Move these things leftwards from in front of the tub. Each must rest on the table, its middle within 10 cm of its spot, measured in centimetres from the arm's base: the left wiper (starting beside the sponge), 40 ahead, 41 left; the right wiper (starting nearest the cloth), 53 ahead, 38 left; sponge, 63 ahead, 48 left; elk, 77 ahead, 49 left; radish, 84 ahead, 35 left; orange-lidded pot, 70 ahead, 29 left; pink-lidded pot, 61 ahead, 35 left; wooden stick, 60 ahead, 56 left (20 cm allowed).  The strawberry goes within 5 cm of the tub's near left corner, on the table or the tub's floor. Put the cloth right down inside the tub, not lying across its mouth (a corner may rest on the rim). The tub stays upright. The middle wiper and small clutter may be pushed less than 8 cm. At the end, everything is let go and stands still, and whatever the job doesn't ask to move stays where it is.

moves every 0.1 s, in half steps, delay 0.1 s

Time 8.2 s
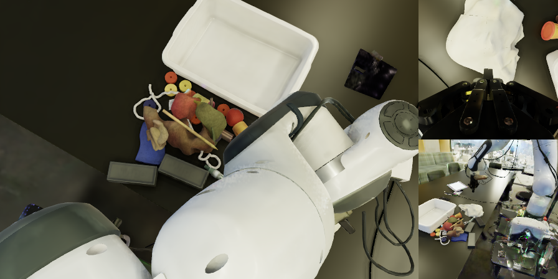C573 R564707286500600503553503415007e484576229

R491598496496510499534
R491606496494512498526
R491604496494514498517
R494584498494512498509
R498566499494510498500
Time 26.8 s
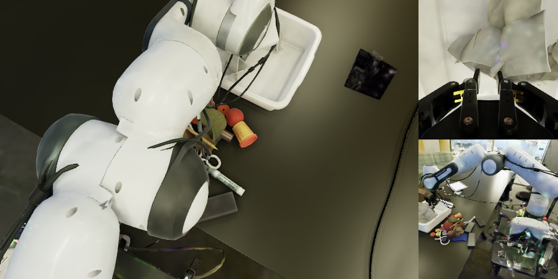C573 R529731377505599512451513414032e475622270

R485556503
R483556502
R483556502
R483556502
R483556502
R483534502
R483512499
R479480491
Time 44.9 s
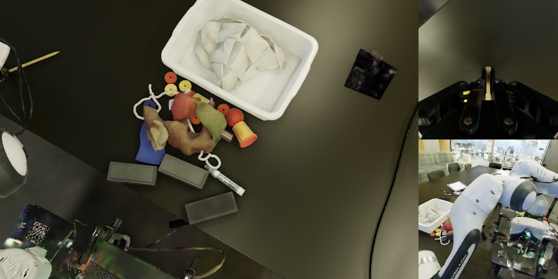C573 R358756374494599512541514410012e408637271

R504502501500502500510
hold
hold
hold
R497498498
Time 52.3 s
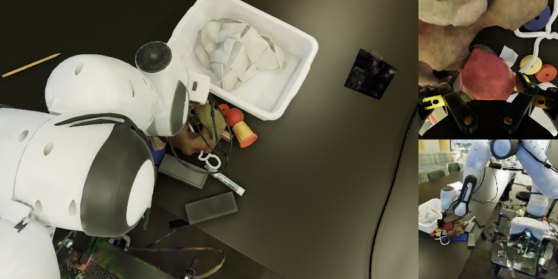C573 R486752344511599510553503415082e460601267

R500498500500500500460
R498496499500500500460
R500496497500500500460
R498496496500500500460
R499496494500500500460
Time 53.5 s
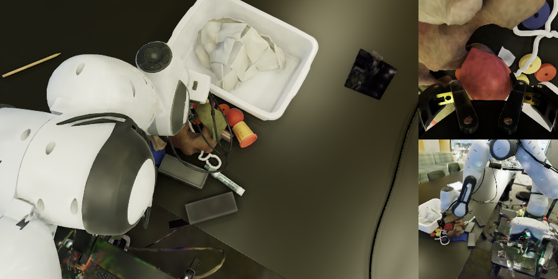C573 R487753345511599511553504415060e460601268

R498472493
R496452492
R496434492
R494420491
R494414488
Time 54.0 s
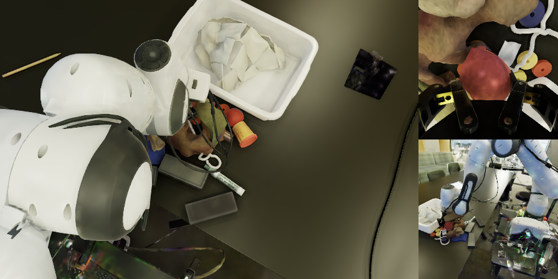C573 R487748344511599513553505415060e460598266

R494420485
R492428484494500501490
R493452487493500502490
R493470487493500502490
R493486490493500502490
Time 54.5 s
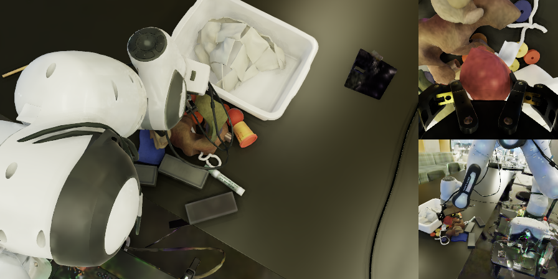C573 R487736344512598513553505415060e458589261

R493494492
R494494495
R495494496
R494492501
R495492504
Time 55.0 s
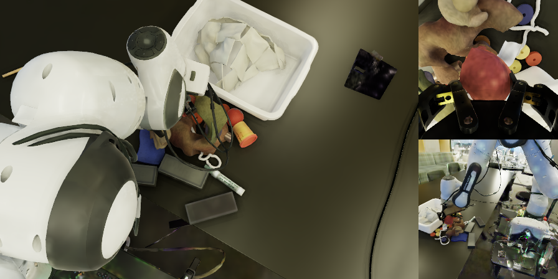C573 R486736342511599511553504415060e458588260

R499496504
R502498504
R505502504
R505504504
R503504502
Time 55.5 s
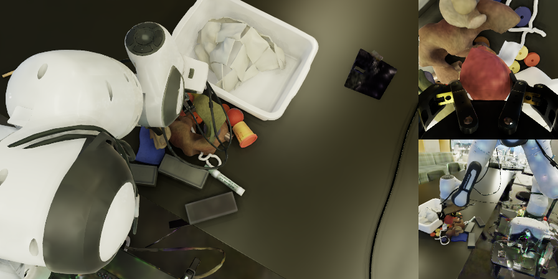C573 R485734342511599510553503415060e458587259

R503504502
R500504503
R500504503
R500504503
R500504503
R500504503
R502504501
R500504500
hold
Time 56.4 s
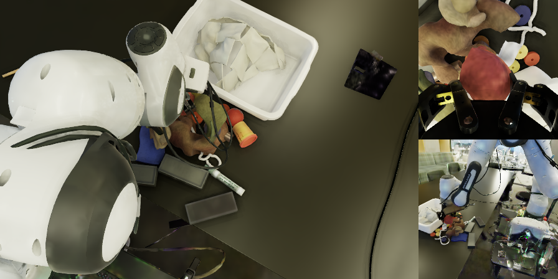C573 R486734343510599510552503415060e458588259

hold
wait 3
R500480500
R500460500
R496430512502484497490
R490402520502468494490
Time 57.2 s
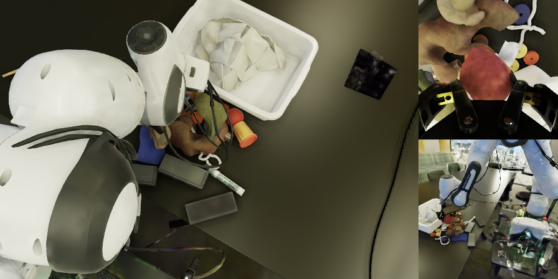C573 R486733344511599511553504415060e458587259

R479398547504446491490
R469406570505428486490
R464434586507418485490
R463460598506414482490
R465482602506414482490
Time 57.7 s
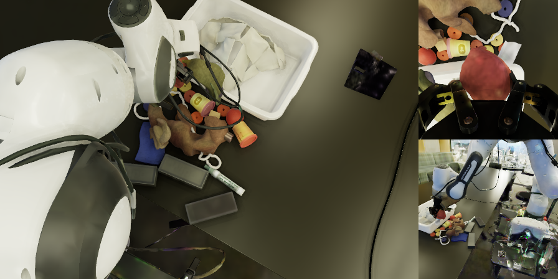C573 R480717358510597521584503446060e459584256

R469500607506412482490
R469510613508412483490
R470516615508412483490
R470520618509412484490
R469524620511412483490
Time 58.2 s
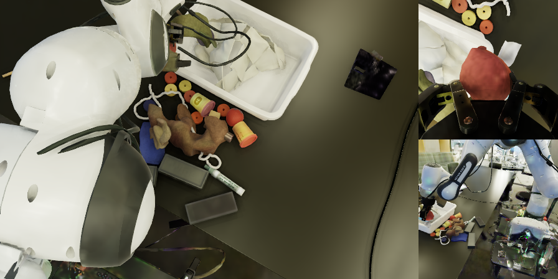C573 R473716375506595529600496494060e462591260

R468536621511412483490
R466546620511412483490
R466568617509412484490
R468586614509414484490
R475602602511424486490
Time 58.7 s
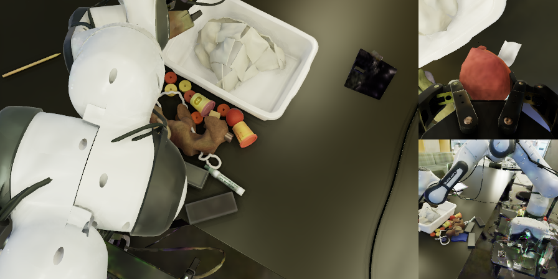C573 R466721394496594535587486548060e469608267

R481610591510434487490
R484608573509456492490
R487602563508476493490
R488588549505488494490
R486574537505494494490
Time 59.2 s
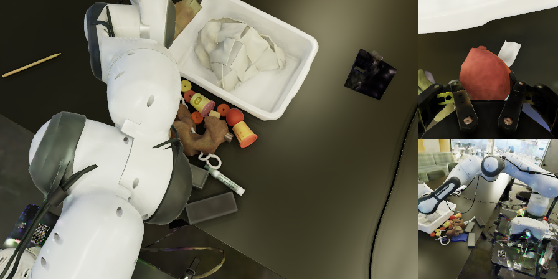C573 R463739405488593535566481573060e469633273

R485556529504496495490
R486542522504498495490
R487524517
R486512515
R484504511
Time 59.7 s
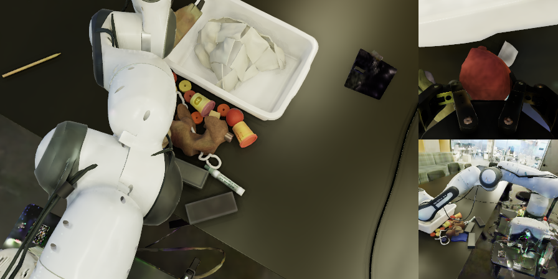C573 R464748408488592537566480573060e465646275

R483502509
R481502508
R480504507501496496490
R482504504501496496514
R490504503500498497514
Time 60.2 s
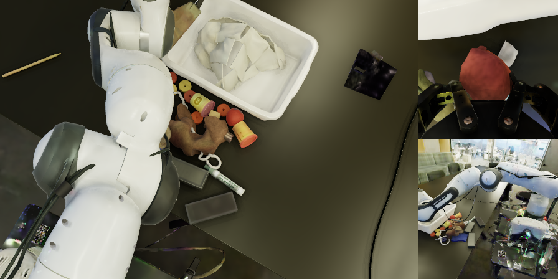C573 R462748409488592537565479573060e464647275

R500502500500498497514
R507500500500500497509
R508500499
R505500496
R502502497
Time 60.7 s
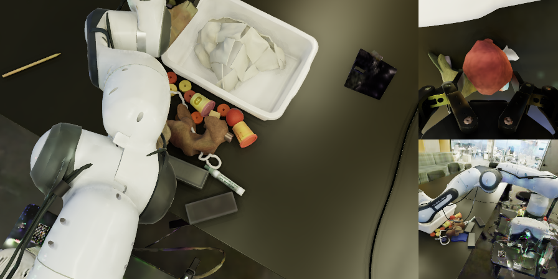C573 R461748409489592537564478574074e463648275

R502502497
hold
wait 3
R500480490
R502460481
R509430459
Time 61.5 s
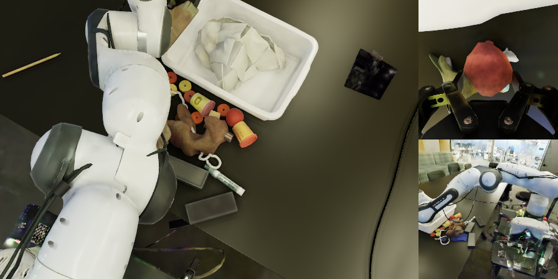C573 R462748409489592537564478574074e464646275

R518406441
R530390402494500498500
R535384368487500497500
R540390336481498495500
R539398314479496494500
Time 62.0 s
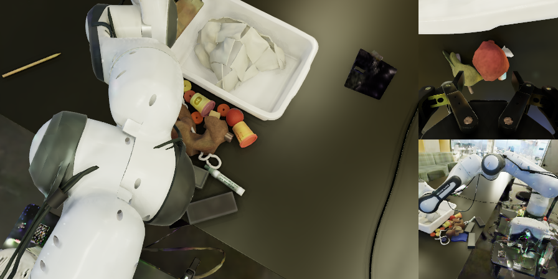C573 R468732400490593534563479575074e472624270

R537420297476496495500
R533436286475496493500
R528460282472496494500
R527474284472494494500
R525496290473492492500
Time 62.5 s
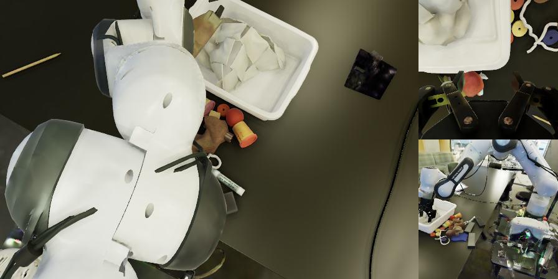C573 R478723372494597522561486578074e480600258

R526510298475492493500
R524526314478492493500
R524536330480492493500
R522540356485492493500
R518540378489492494500
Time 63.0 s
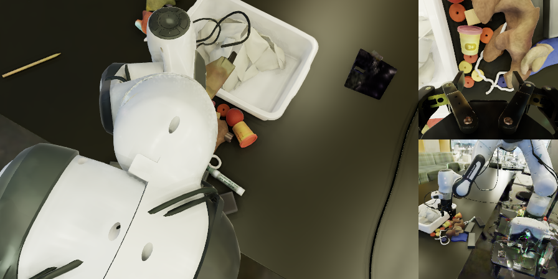C573 R485730339498600504559498580074e482589249

R513534404495492496500
R508530420498492499500
R503520440503494500500
R500514454506494499500
R495502474507496500500
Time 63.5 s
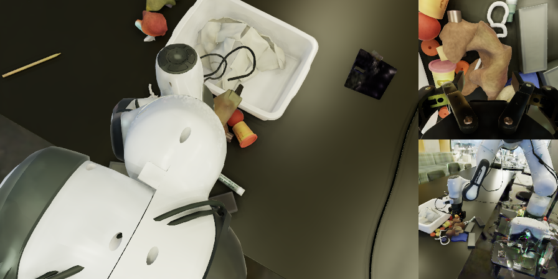C573 R490739322500600497558502582074e483588247

R490494487507496500500
R488488496507498500500
R487484500507496500500
R487484500507498500500
R487484500507498500500
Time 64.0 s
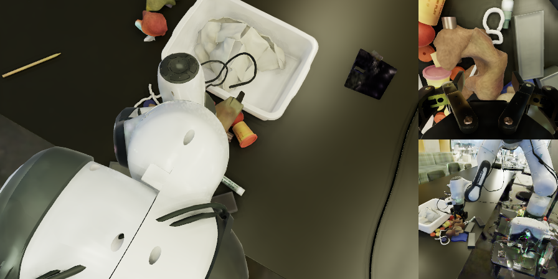C573 R490740320501600497557502582074e483588246

R488486499506498502500
R492490497
R497494498
hold
hold
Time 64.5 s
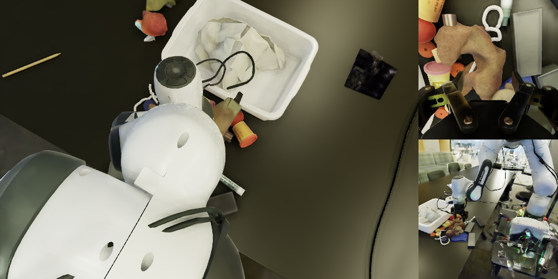C573 R489738319501600500557500582074e482586245

R496502505
R498502503
R498504503
R499504502
R500504503
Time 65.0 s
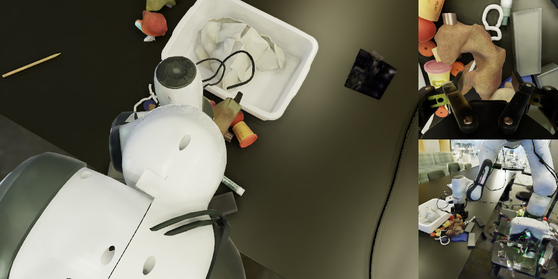C573 R489738319500600500556500583074e483586245

R500504503
R499504502
R499504502
R499504502
R499504502
R500504503
R500504503
R502502504
R502500504
R502500504
hold
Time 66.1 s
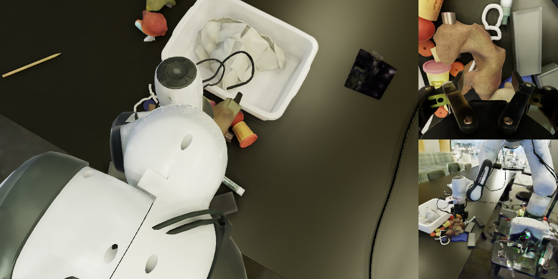C573 R489739319500600500556500583074e483586245

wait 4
R502518504
R504538511
R506558509
R507572508
R507572508
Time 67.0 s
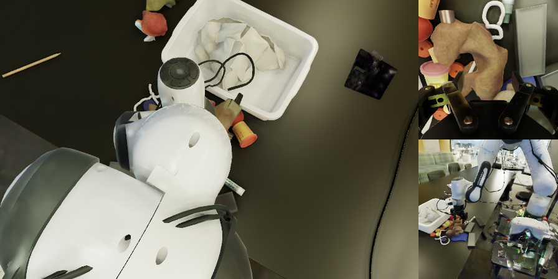C573 R489744320498600499557502582074e485590247

R506566509
R507552510502498494500
R507542510503500492500
R506526505503500492500
R501514498505500494500
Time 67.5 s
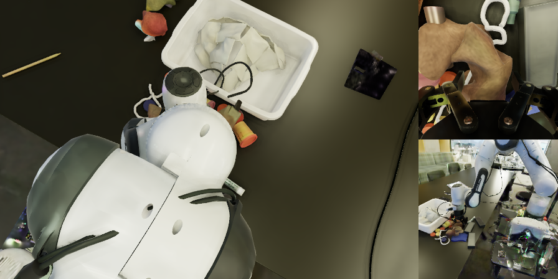C573 R489753320497600498556503583074e486597252

R502506497505500494500
R504502498504502495500
R504500498504502495500
R502500497504502495500
R502500497504502495500
R502500497504502495500
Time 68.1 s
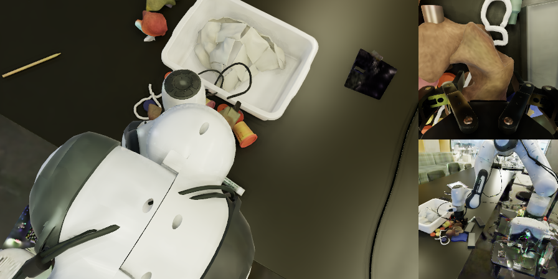C573 R489754320498600499556502583074e486598253

R501500496501502496460
R498498496500500497460
R498496499500500497460
R501494498501500498460
R501494498501500498460
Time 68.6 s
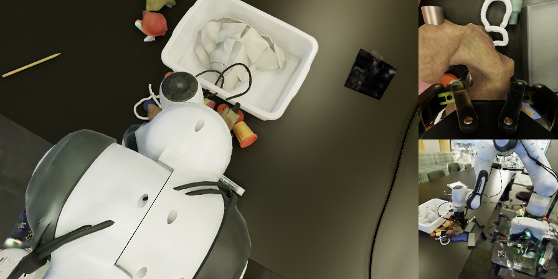C573 R489755320500600500556500583058e485598253

R502494497500500500460
R502494497500500500460
R502494497
R501496498
R501496498
hold
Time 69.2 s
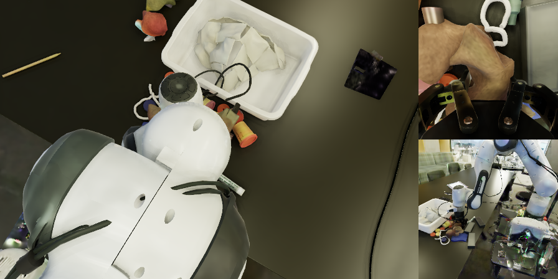C573 R489754320500600500556500583058e485597253

R500482500
R500468500
R500444500
R497424498
R495420494
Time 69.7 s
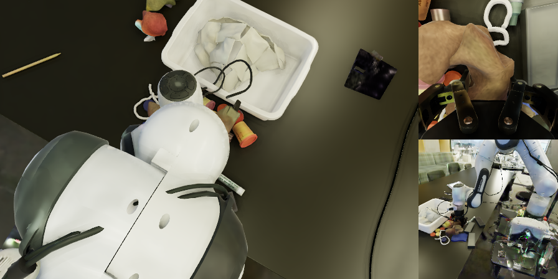C573 R489750321501600502556498583058e484594252

R496422489
R495446486493498502490
R494470488493498502490
R491488488495498504490
R492498491494498505490
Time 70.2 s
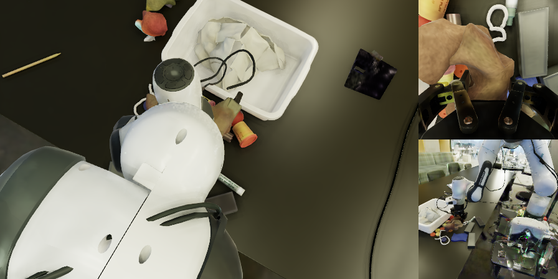C573 R490739321502600502557497582058e482587246

R492500494495498506490
R495498496496498505490
hold
hold
hold
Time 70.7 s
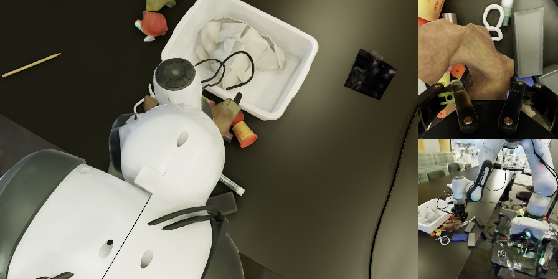C573 R489739319500600500556499583058e482586245

hold
hold
R500502503
R502480504
R502460504
R498424509
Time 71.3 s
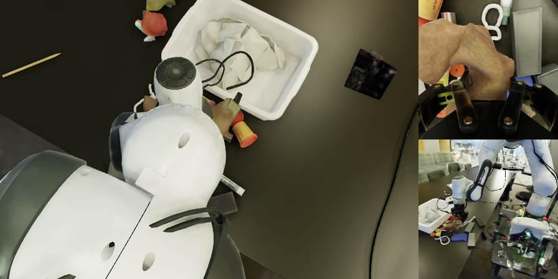C573 R489738319500600500556500583058e482585245

R496396512504498498490
R470386540507496498490
R447388563510494497490
R420420592510494497490
R405450614511494499490
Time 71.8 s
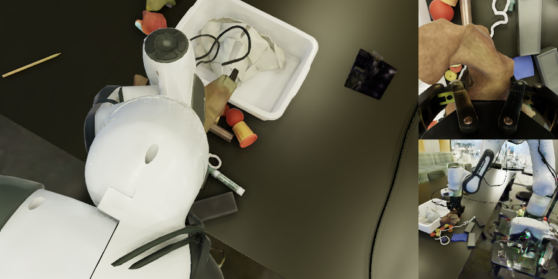C573 R484721328499600504554497584058e478579240

R401480633512494497490
R397500645513496500490
R398512653514496501490
R406522660516498499490
R412528662514498498490
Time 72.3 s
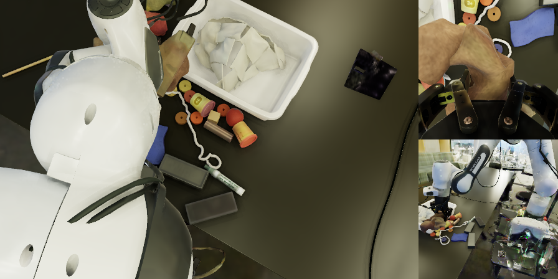C573 R463713350498599513549490587058e471581248

R415530664515498497490
R414528666515496497490
R412528667516496495490
R411530669516498495490
R411530669516498495490
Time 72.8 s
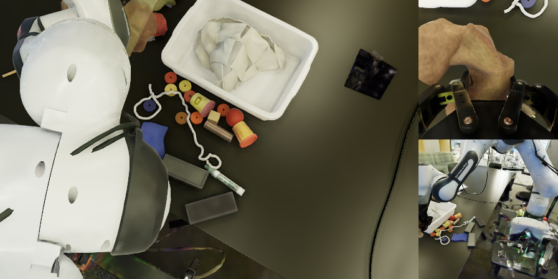C573 R443713377496597522545482588058e464594261

R411544669516498495490
R414556668516498492490
R433592643516498492490
R450624621516498492490
R477646583513498493490
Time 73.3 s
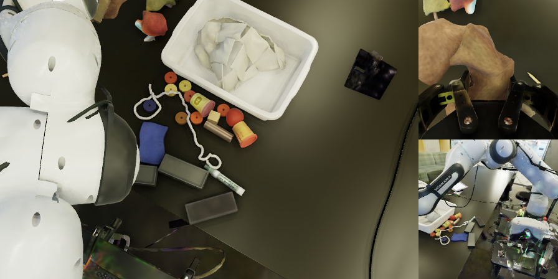C573 R425717401494595530542476587058e453614274

R499654557512498491490
R508640542512498491490
R509620534512498491490
R506598532513498493490
R501582528513498493490
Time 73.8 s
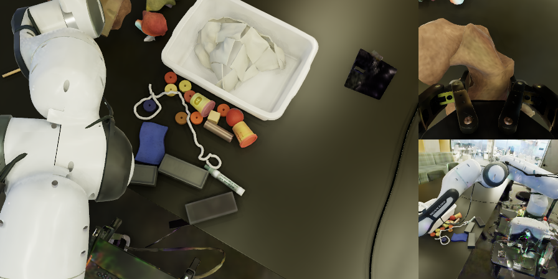C573 R423740406494595530542475587058e447636278

R499564527512498491490
R497554523512498491490
R497538520510498493490
R497528518509498492490
R498520516509498492490
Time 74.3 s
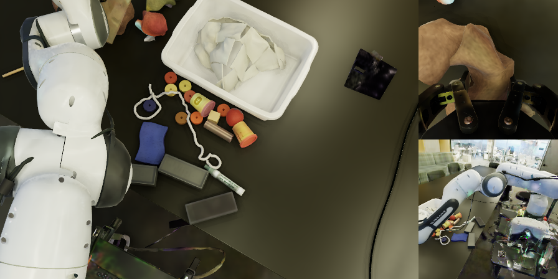C573 R424749408494595532542473587058e444647278

R497518513508498493490
R498518509506498492490
R498520506506498492490
R496518505505498494522
R496512505505498496522
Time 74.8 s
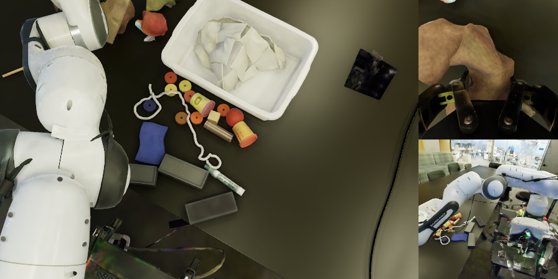C573 R423750409495594533541471587058e443650278

R501504506504500498522
R505500504504500498516
R506498502501502498508
hold
hold
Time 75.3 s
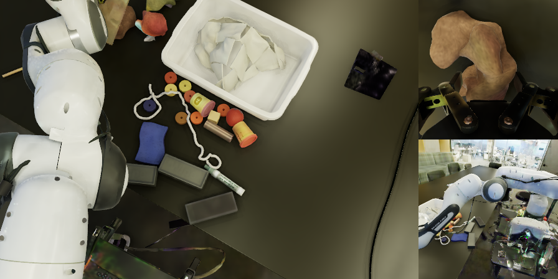C573 R423751410497593536539468586080e442652277

hold
hold
hold
hold
hold
